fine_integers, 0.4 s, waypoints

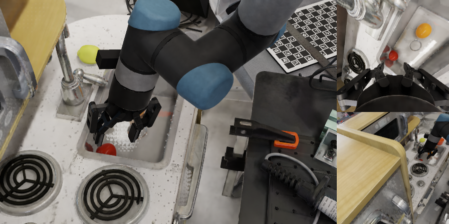R 594 -145 20, 24 24 -94, -77 -55 -33, 62. Camera 373 320 775, 14 -58 -80, -97 -24 0
59444,-14508,2044,-25032,12763,-1525,6197

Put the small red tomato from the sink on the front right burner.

60712,-15197,-2310,-25031,12758,-1535,6192
